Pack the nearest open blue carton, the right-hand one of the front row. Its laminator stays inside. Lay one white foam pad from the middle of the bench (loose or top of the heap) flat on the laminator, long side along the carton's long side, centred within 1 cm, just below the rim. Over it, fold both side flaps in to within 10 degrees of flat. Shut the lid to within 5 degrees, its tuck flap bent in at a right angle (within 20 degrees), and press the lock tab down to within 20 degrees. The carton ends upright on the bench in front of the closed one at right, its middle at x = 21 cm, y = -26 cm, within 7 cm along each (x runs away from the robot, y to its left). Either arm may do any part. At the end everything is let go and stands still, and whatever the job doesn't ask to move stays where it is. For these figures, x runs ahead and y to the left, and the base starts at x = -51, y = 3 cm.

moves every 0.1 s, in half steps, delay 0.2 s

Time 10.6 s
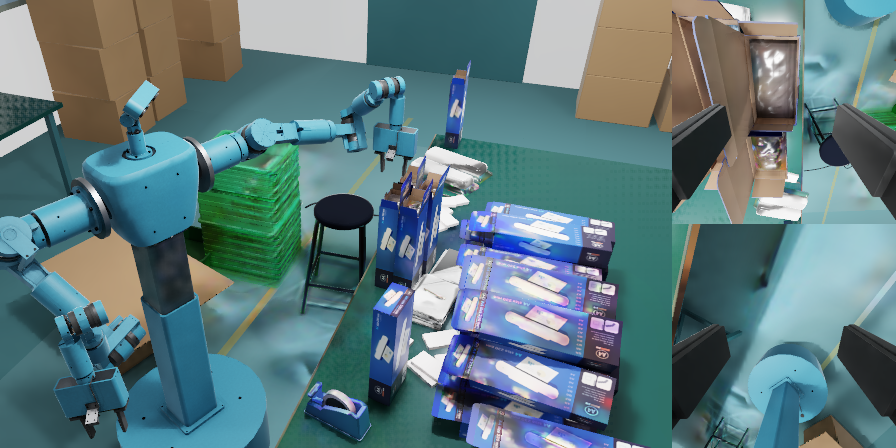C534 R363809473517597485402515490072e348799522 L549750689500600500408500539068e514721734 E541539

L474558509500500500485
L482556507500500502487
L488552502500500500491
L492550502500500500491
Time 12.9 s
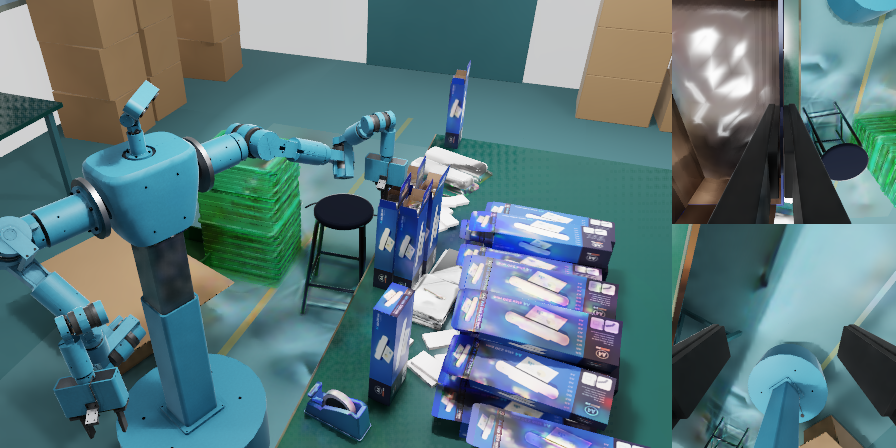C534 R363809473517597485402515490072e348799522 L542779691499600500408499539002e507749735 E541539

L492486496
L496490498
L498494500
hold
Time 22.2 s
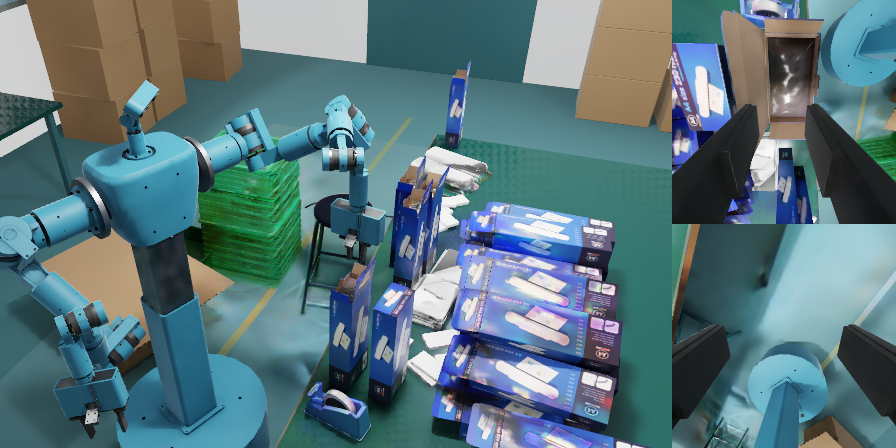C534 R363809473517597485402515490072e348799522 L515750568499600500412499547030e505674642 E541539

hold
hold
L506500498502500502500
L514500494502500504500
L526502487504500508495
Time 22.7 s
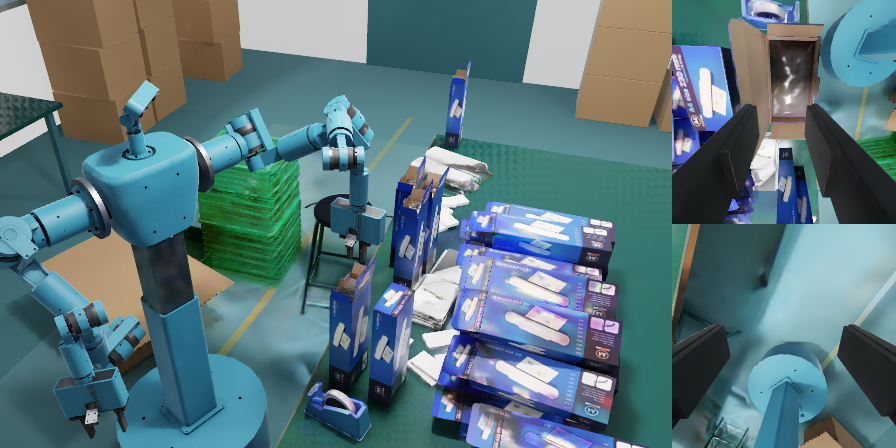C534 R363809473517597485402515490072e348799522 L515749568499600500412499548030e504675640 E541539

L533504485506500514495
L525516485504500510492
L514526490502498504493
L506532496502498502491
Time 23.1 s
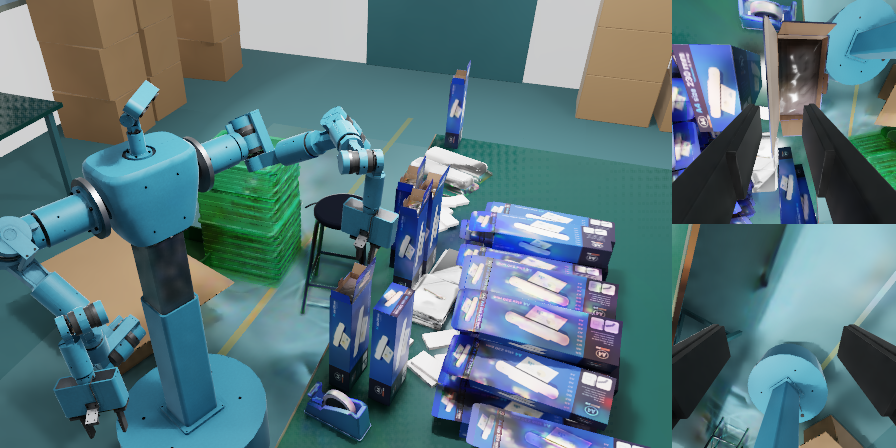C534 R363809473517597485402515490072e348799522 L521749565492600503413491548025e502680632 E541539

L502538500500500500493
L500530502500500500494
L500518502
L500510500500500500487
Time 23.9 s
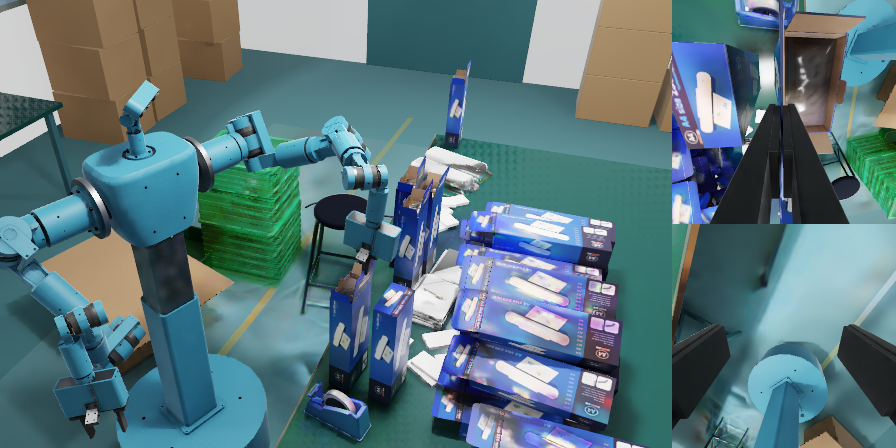C534 R363809473517597485402515490072e348799522 L521757564491599504413490547001e503685630 E541539

L504502498496500492499
L508504496494500486499
L518506493487500474499
L526510489481500465499
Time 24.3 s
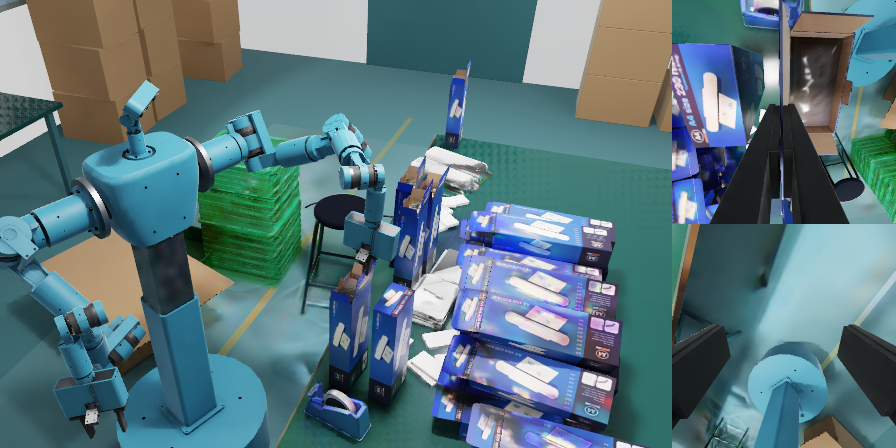C534 R363809473517597485402515490072e348799522 L522757563495600502412494548001e504683633 E541539

L522514493479502461499
L524520491476502457499
L518524493479500461499
L516526495481500463499
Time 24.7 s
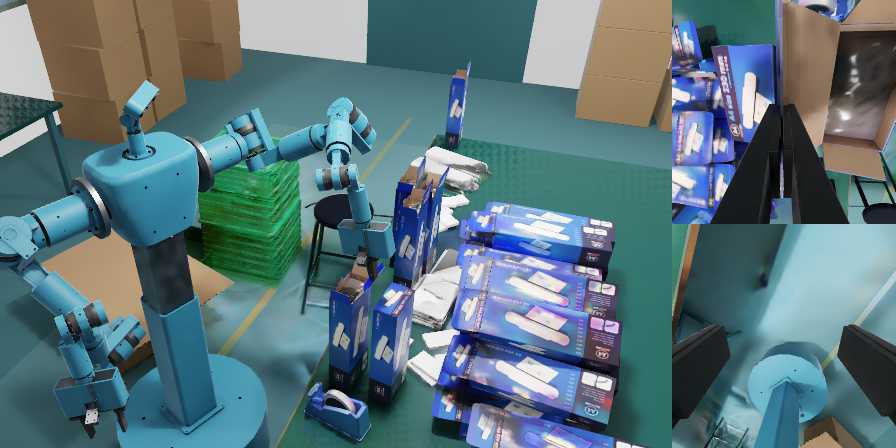C534 R363809473517597485402515490072e348799522 L527760561519598489415522547001e507676642 E541539

L510520500489502472499
L504514502493502484499
L504504500496500492499
hold
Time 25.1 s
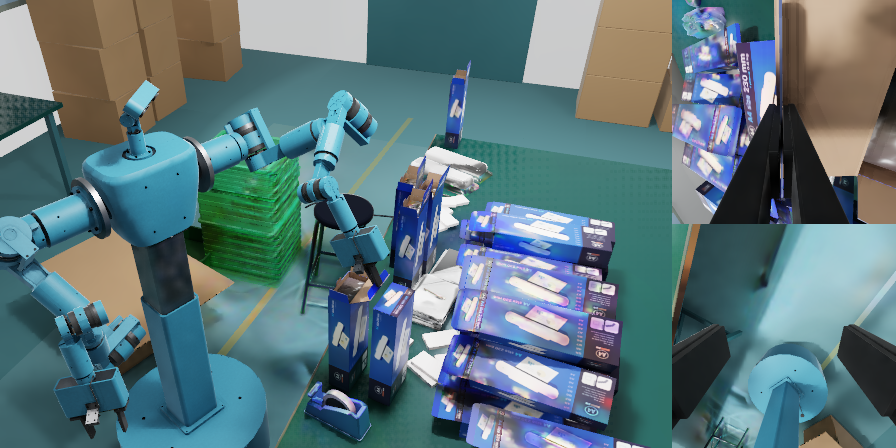C534 R363809473517597485402515490072e348799522 L530765559545586475424551541001e507673647 E541539

hold
hold
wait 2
L500502500500500500517
L500502500500500500517
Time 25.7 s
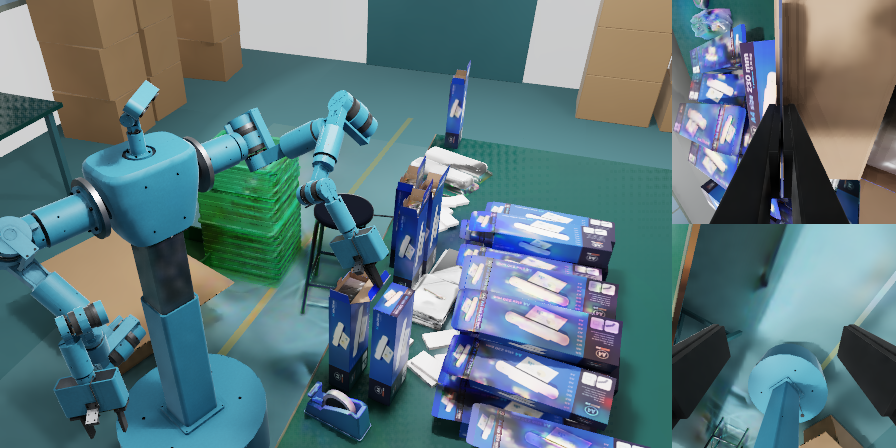C534 R363809473517597485402515490072e348799522 L531766559547585474426553540001e507673647 E541539

L500500500500500500508
hold
hold
hold
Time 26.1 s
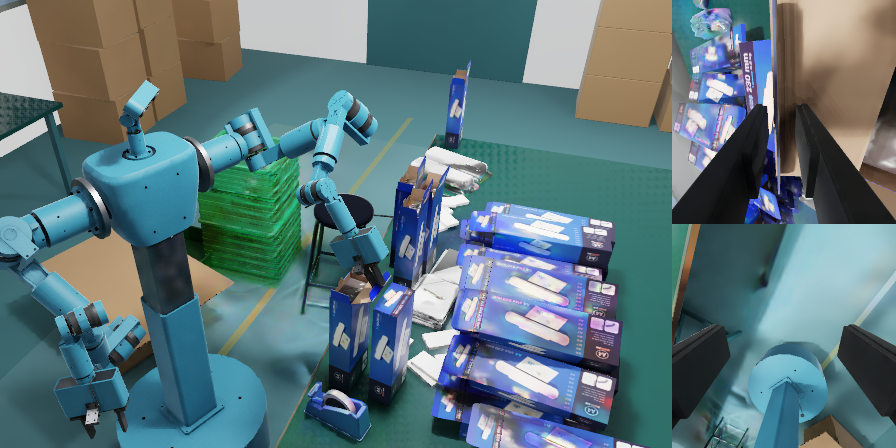C534 R363809473517597485402515490072e348799522 L531766559547585474426553540017e507672647 E541539

L494488502500500500504
L490478504
L486464512500500500512
L483452519500500500510
L495464530506510506509
L509482544512522512506
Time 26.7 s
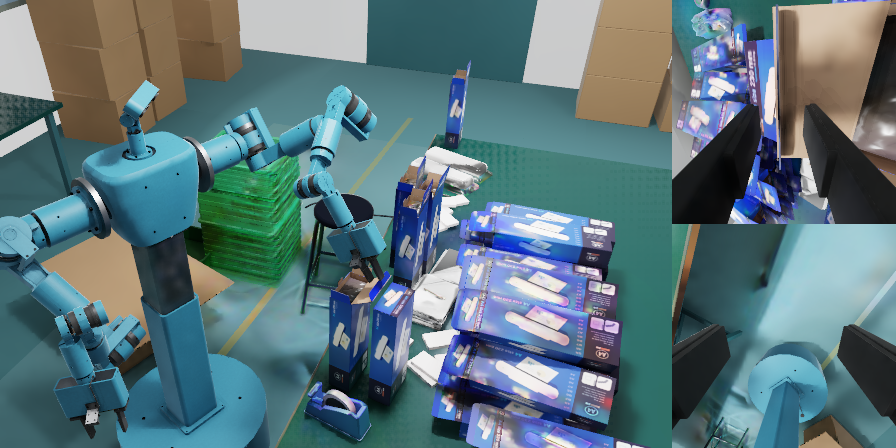C534 R363809473517597485402515490072e348799522 L528760562547585475426553541030e507670650 E541539

L526494569517530517512
L539500591523536521509
L546500604525540525513
L546502612527542527511
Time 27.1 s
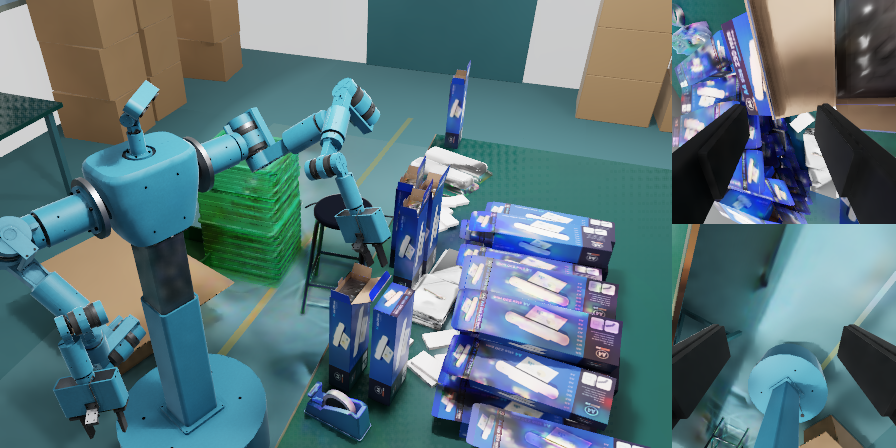C534 R363809473517597485402515490072e348799522 L531757574533592478432539562045e511670663 E541539

L544516604529544529515
L539532595531546529512
L534554571521542517507
L526568551510540510500
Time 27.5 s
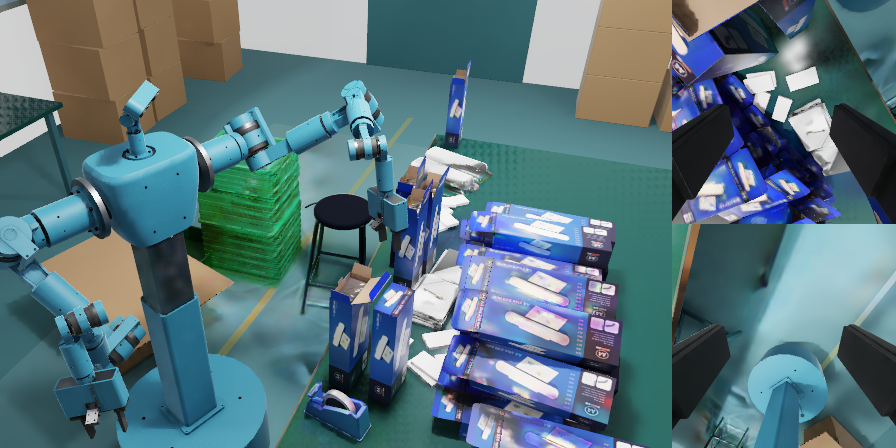C534 R363809473517597485402515490072e348799522 L542759598508599493455510589066e517677675 E541539

L515596536506538506500
L511620518502538502500
L502634508500540502500
L500640502500538500500
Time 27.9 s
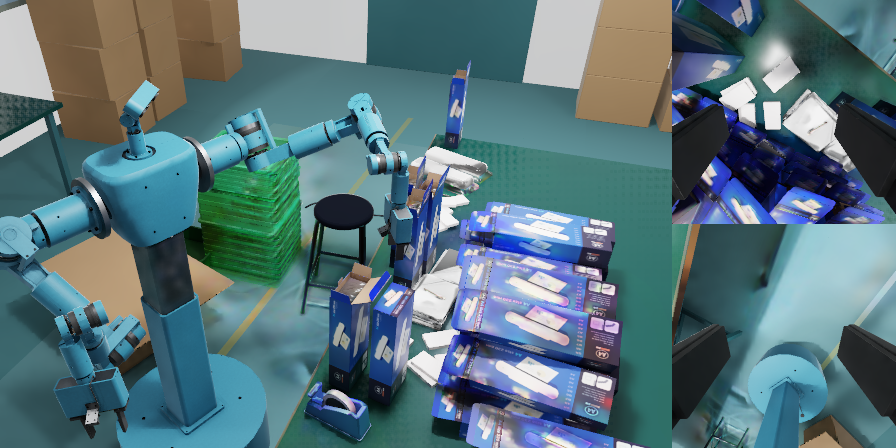C534 R363809473517597485402515490072e348799522 L546773607500600500480500598071e521687677 E541539

L500642502502542500500
L500640502502548502500
L500636502502554502500
L498632500502560500500
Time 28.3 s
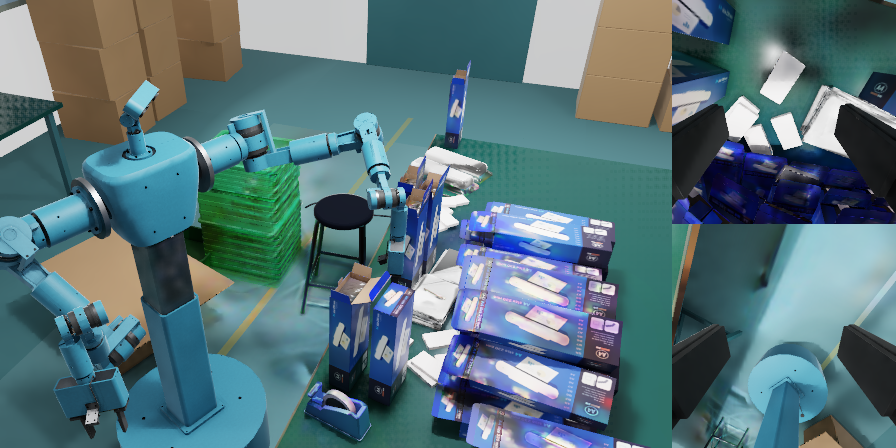C534 R363809473517597485402515490072e348799522 L548802608501600499513501599071e525703676 E541539

L496608502502550500500
L498584502500538502500
L500556502500526502500
L500534502502514500500
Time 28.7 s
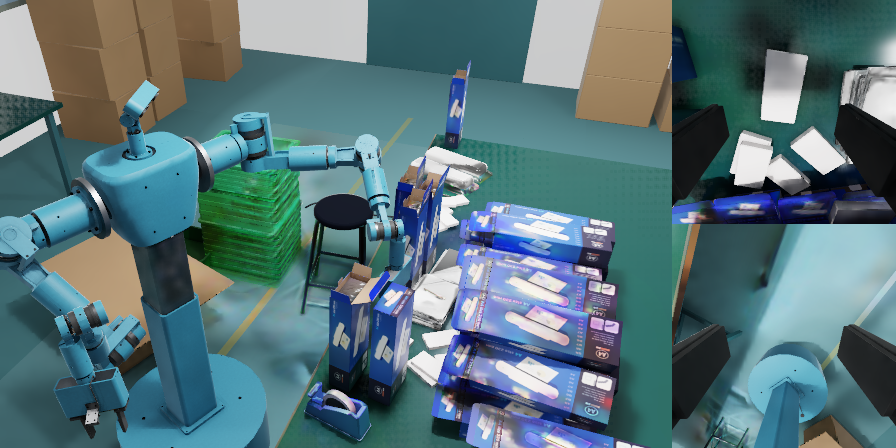C534 R363809473517597485402515490072e348799522 L548829608500600500552500585071e526719670 E541539

L498516500500506500500
L498506500
hold
hold
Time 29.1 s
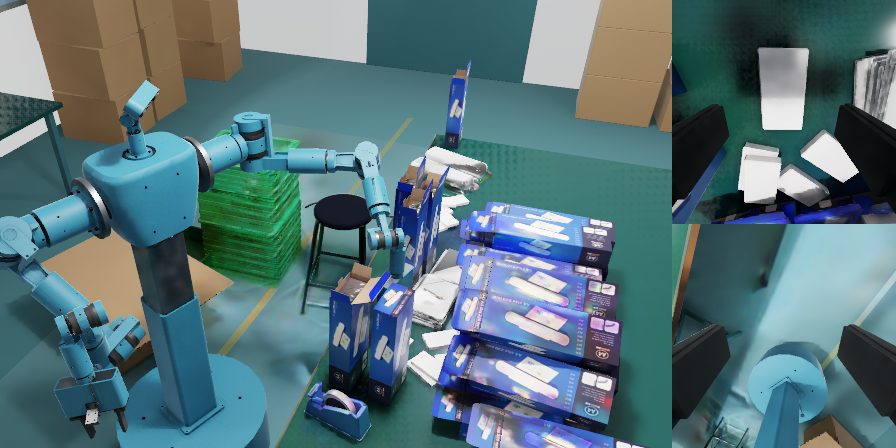C534 R363809473517597485402515490072e348799522 L549837607500600500563500577071e526724668 E541539

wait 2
L496510502
L494520504
L488542510
L483562517
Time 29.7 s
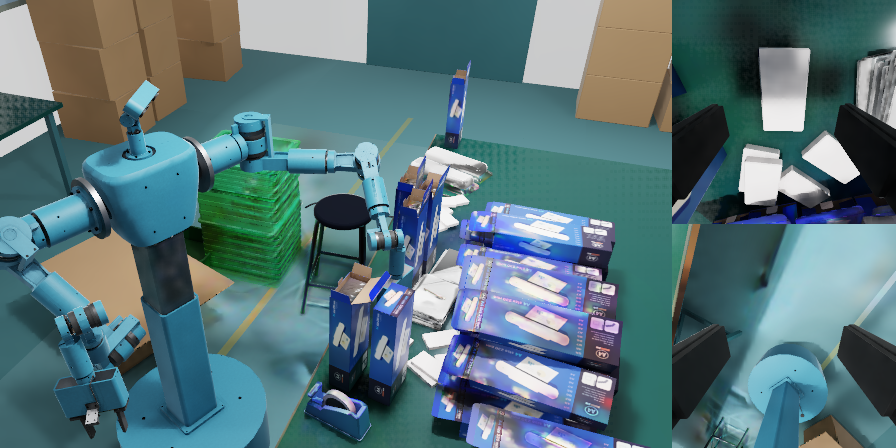C534 R363809473517597485402515490072e348799522 L548839607500600499564500577071e525725668 E541539

L481564519
L484558513
L490552508
L496546504
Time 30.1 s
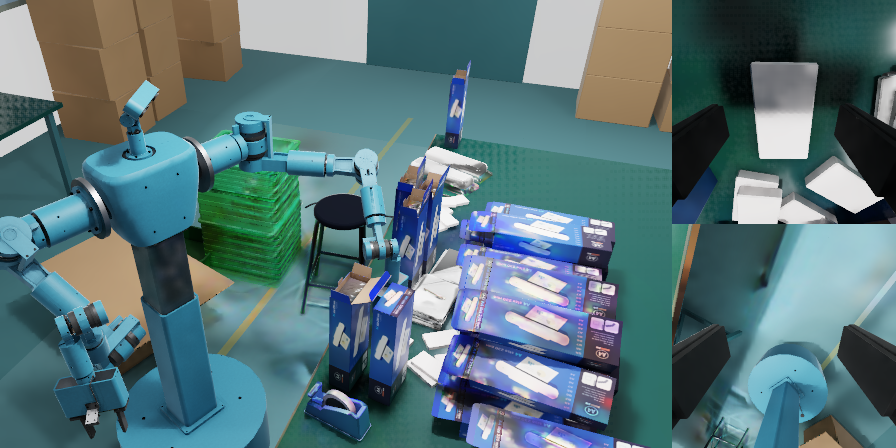C534 R363809473517597485402515490072e348799522 L545849610500600499564501577071e525730669 E541539

L498540502
L498538502
L498528500
L498516500
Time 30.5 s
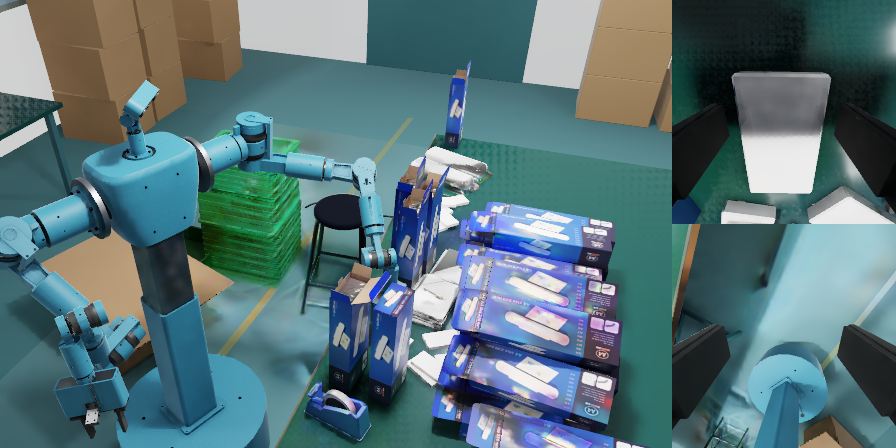C534 R363809473517597485402515490072e348799522 L545860611500600499563500577071e524737666 E541539

L500506500502502500475
L500502500502502500475
L500500500500500500486
L500500500500500500493
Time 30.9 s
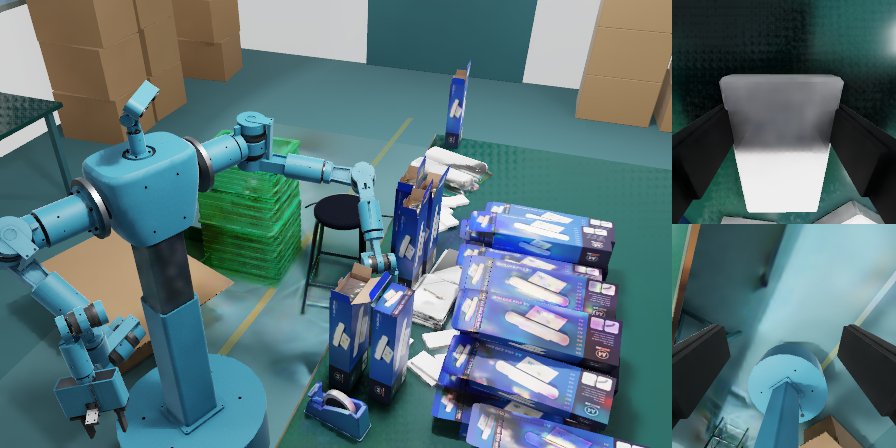C534 R363809473517597485402515490072e348799522 L545863611500600500564500577056e523739665 E541539

L500500500500500500494
L500500500500500500494
hold
hold
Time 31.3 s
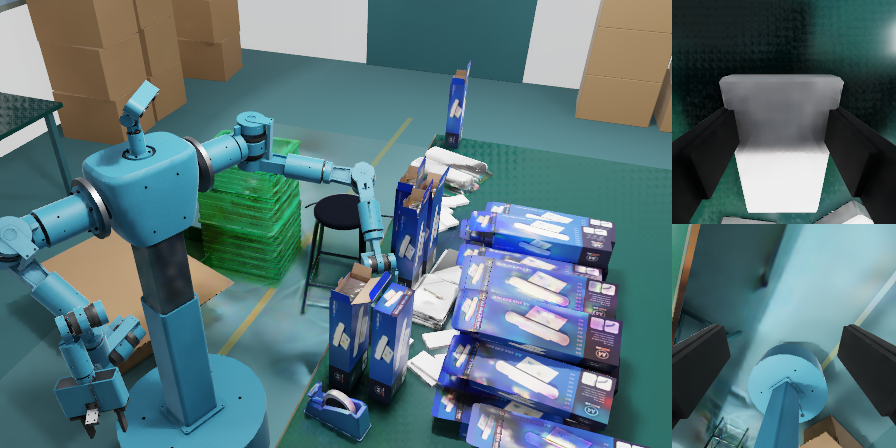C534 R363809473517597485402515490072e348799522 L545863611500600500564500577053e523739665 E541539

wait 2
L500488500
L500476500
L500448500
L502422500
L506394498498480498490
L506374494498460498490
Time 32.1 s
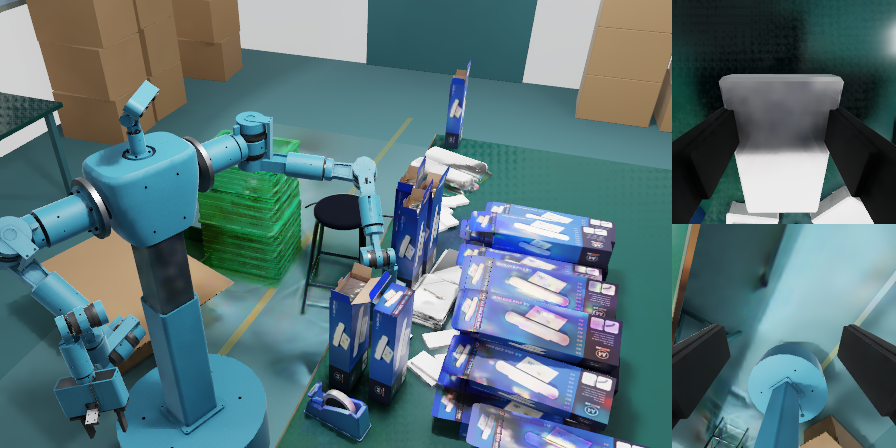C534 R363809473517597485402515490072e348799522 L543856611500600501564500576053e524734667 E541539

L506364494498458500504
L506360494498456500500
L506358494500454498490
L506360496500454498490
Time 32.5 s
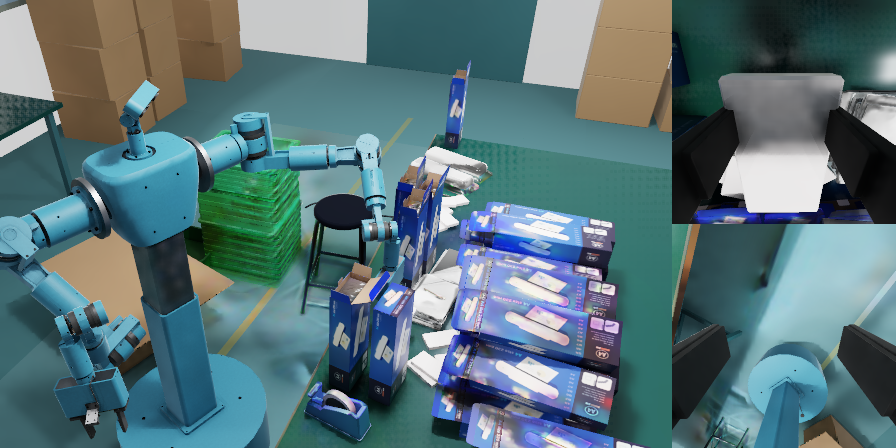C534 R363809473517597485402515490072e348799522 L544833611500600501544499590053e526720673 E541539

L504360496498462498504
L502360496498468500500
L502358496498468500490
L502358498498466498490
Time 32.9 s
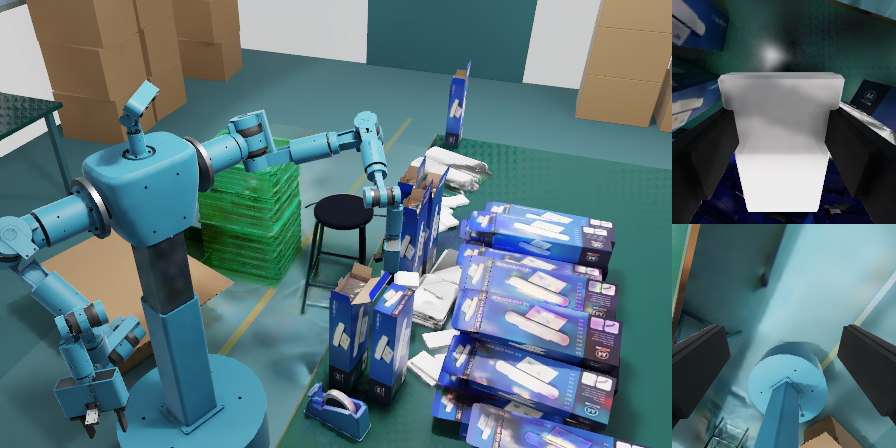C534 R363809473517597485402515490072e348799522 L544799611500600501508499600053e525701679 E541539

L500362498498466498504
L500364496498468498500
L493384484498470498490
L485404474498472498490
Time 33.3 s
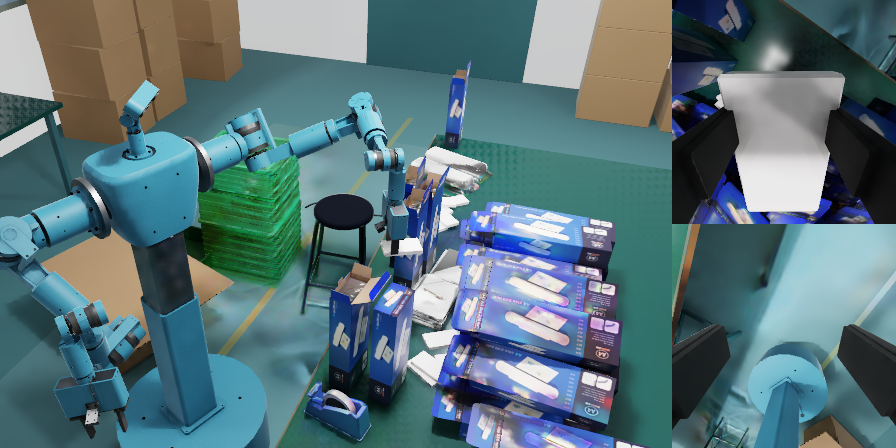C534 R363809473517597485402515490072e348799522 L544769612500600501481499598053e521686681 E541539

L473430459500470500504
L462452445500466500500
L449476426500464498490
L437494408500462498490
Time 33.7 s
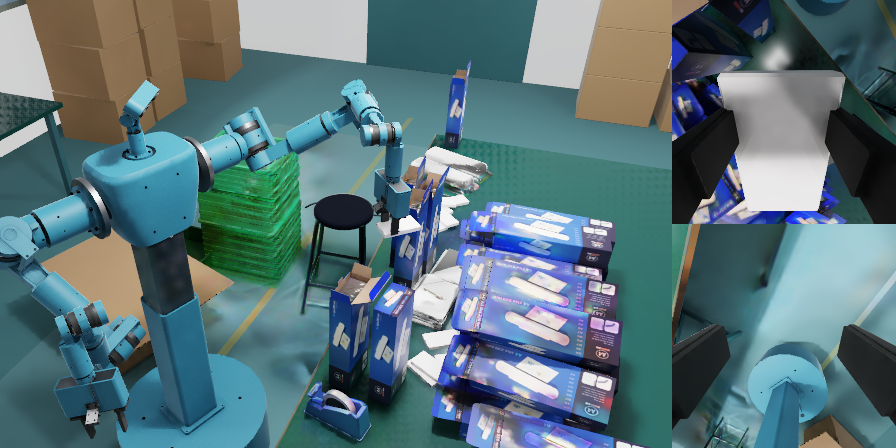C534 R363809473517597485402515490072e348799522 L540751607500600500461500592053e517676677 E541539

L431502402500462500504
L429504400502462500500
L429506400502464500490
L433506400500464500490
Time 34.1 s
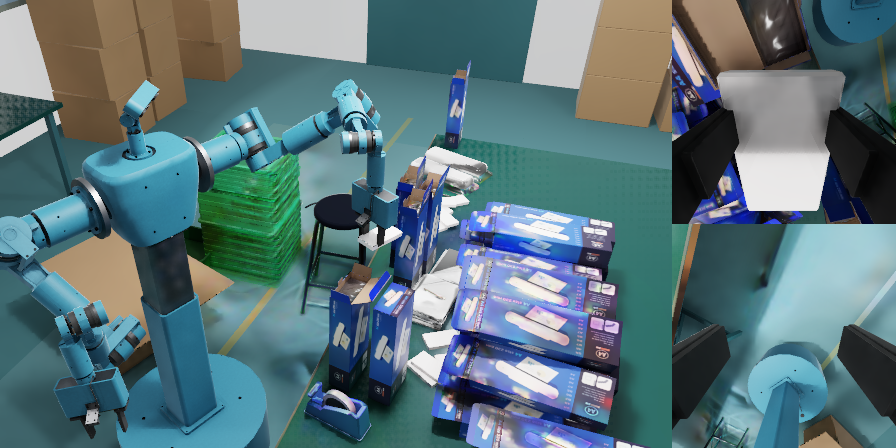C534 R363809473517597485402515490072e348799522 L525748585500600500432500573053e509670658 E541539

L445512422500468500504
L456520441500474500500
L471538461502486498490
L481554479
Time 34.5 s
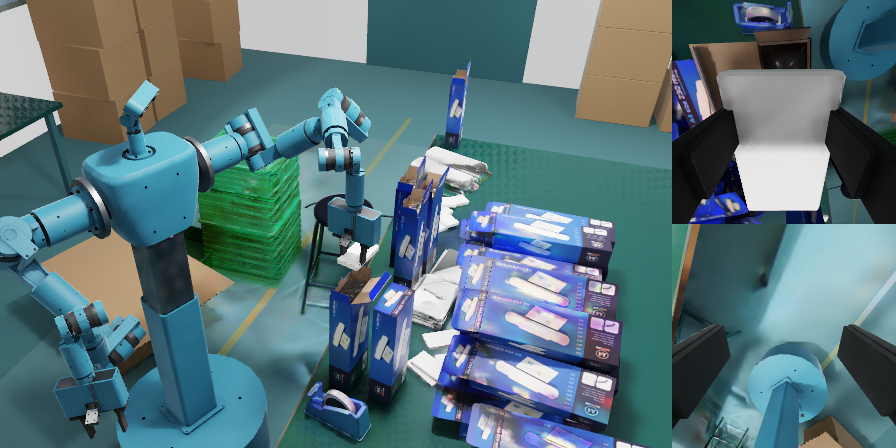C534 R363809473517597485402515490072e348799522 L512750566499600500415499553053e500669640 E541539

L490546492500500500504e512526492
L498532500e514520500
L500518500500500502490
L500504500
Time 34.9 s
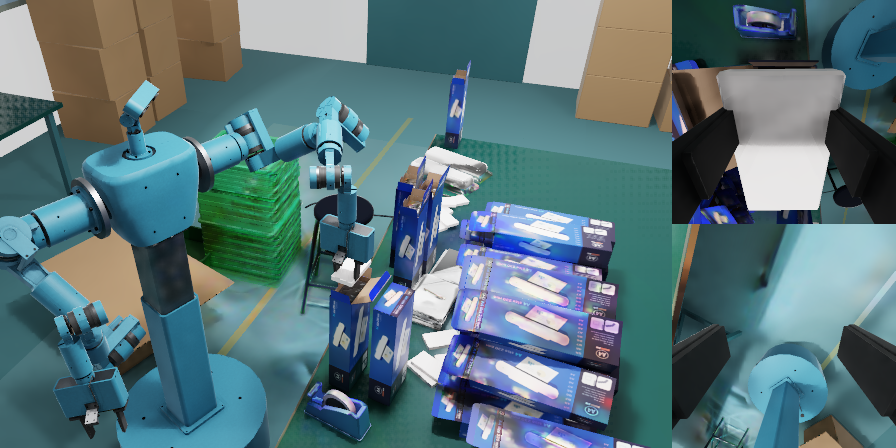C534 R363809473517597485402515490072e348799522 L508759562500600500413500549053e499672634 E541539

L500500500500500500504
hold
L500500500500500500490
L500506500
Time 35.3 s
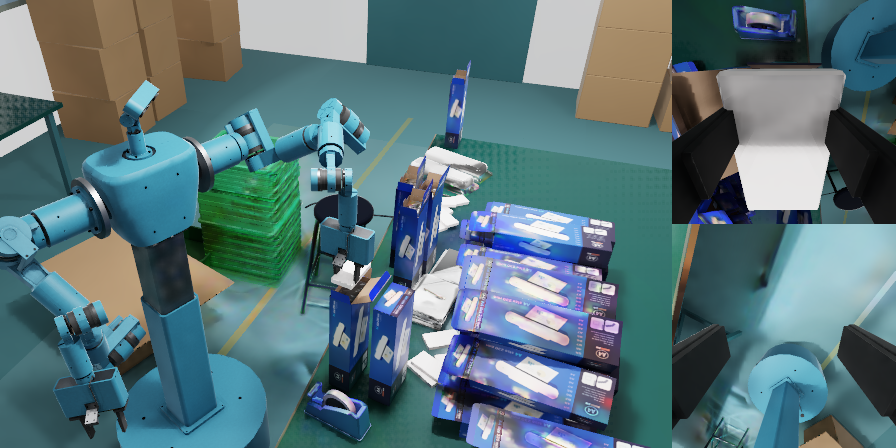C534 R363809473517597485402515490072e348799522 L508760561499600500413500549053e500673634 E541539

L500512502500500500504
L500524506
L502534506500500500490
L502534506
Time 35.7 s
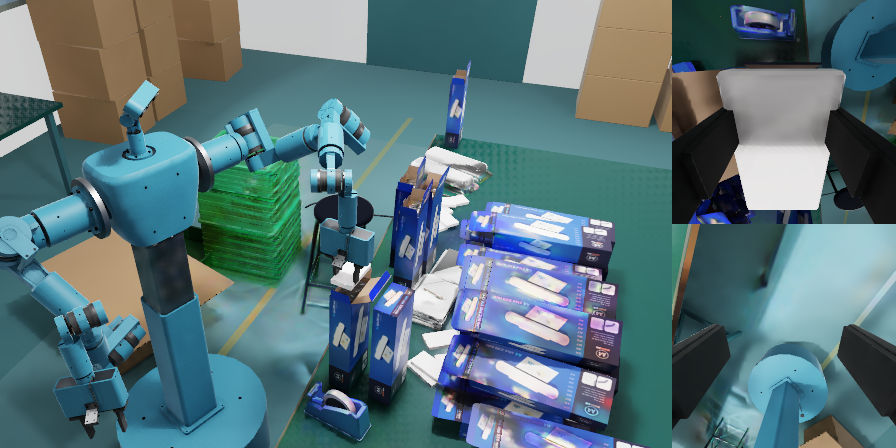C534 R363809473517597485402515490072e348799522 L508762562499600500413499550053e500674634 E541539

L500530506500498500504
L498526506
L498524504502500500490
L498522502
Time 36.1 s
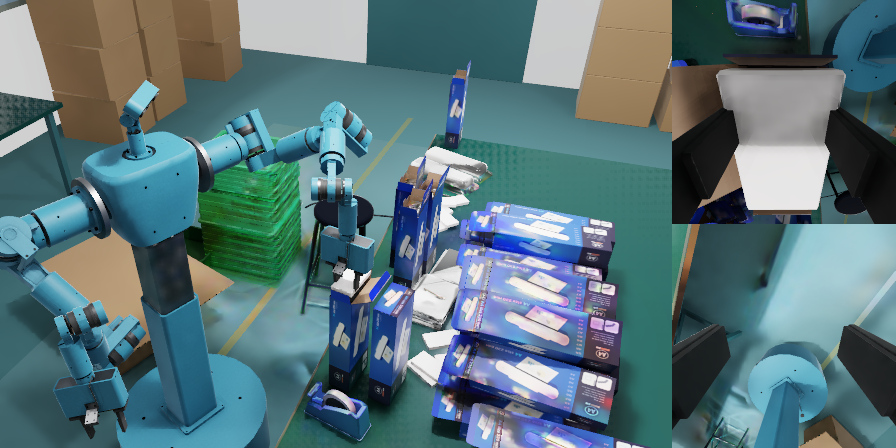C534 R363809473517597485402515490072e348799522 L508769563499600500413500549053e502676635 E541539

L498520500500500500504
L500514500
L500510502500500500490
L500508502500500500514
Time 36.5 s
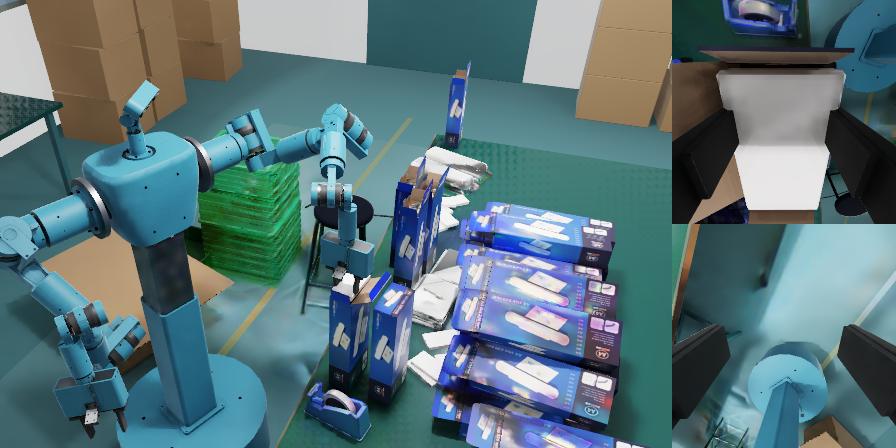C534 R363809473517597485402515490072e348799522 L508772563499600500413499549053e503678635 E541539

L500504502500500500515
L500502502500500500507
L500504502
L500504502
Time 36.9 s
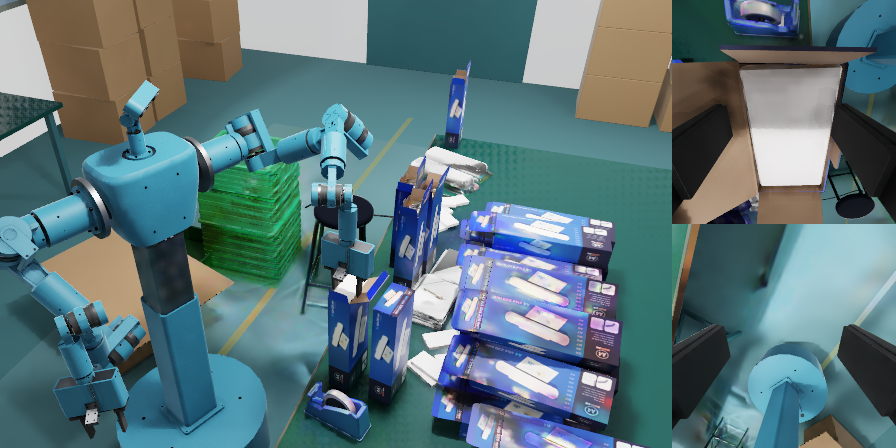C534 R363809473517597485402515490072e348799522 L509773563500600499413500549067e503678635 E541539

hold
L500494502
L498486502
L500472504502500500492
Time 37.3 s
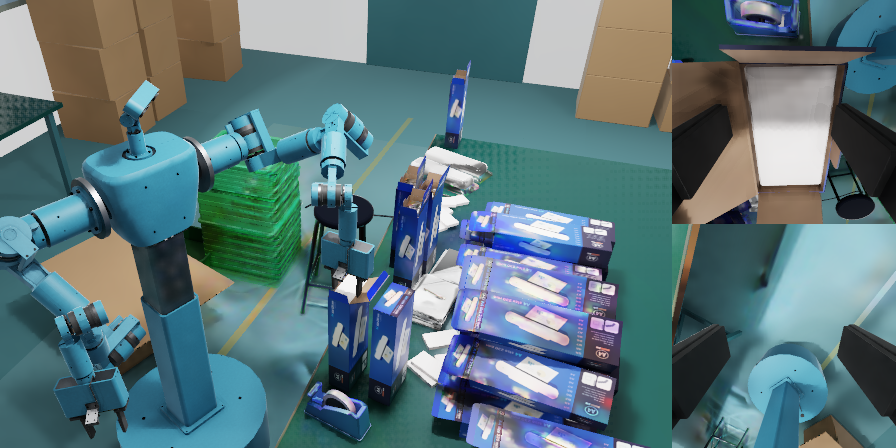C534 R363809473517597485402515490072e348799522 L509773563500600499412500548067e503678635 E541539

L500462506500500500492
L512464518500500500489 B501500494
L523470531500500500491
L535474545498500500486
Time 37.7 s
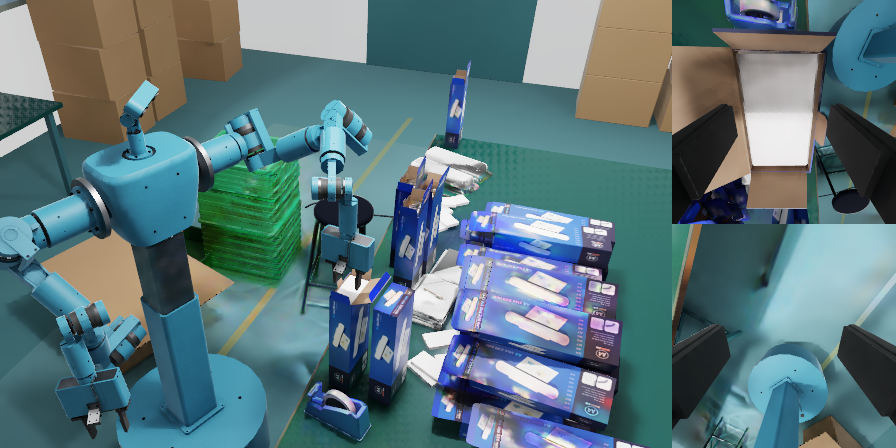C534 R364809473517597485402515489072e349799522 L509768565499600500412499548057e503675638 E541539

L544474557500500500488
L533482543500500500491
L521488525500500500495
L510494512
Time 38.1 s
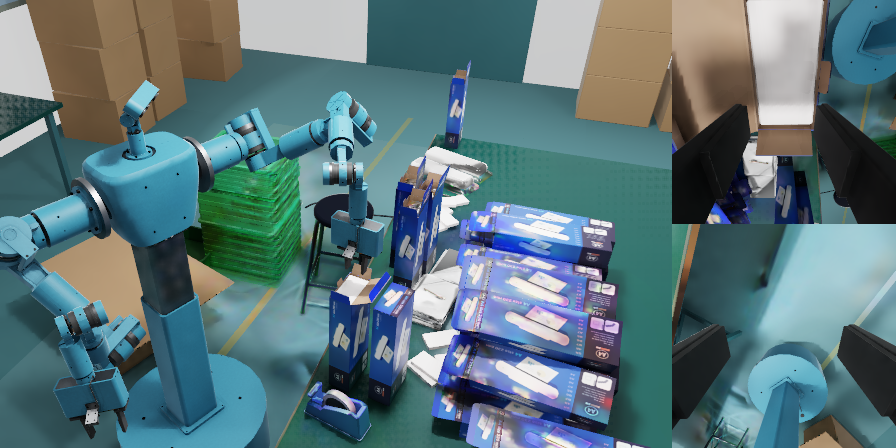C534 R363809473517597485402515490072e348799522 L516762574499600500413499549041e506673646 E541539

hold
hold
hold
L504502512
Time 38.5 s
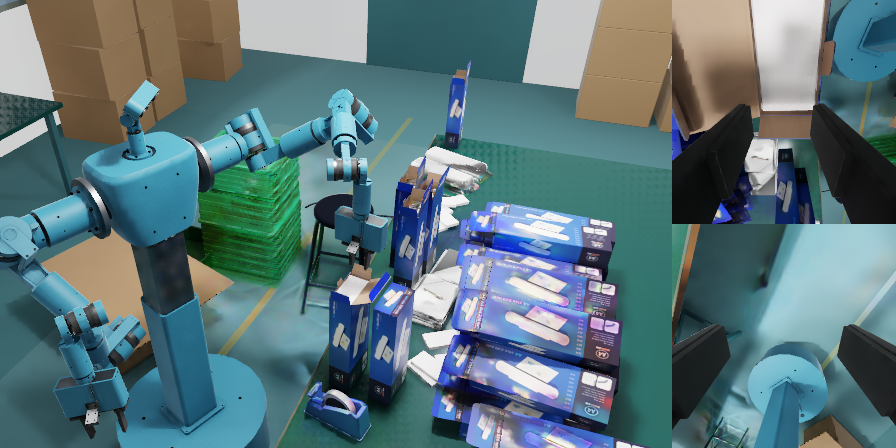C534 R363809473517597485402515490072e348799522 L517761576499600500413499549038e508672649 E541539

L509506522
L516510543
L520512561
L518516551
L515522537
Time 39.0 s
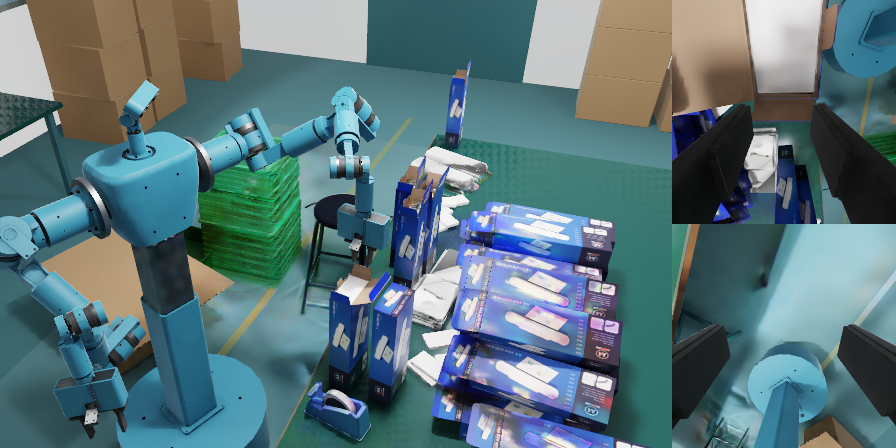C534 R363809473517597485402515490072e348799522 L520763583499600501413499550038e510672654 E541539

L507530518
L500536504
L492528490
L485516479
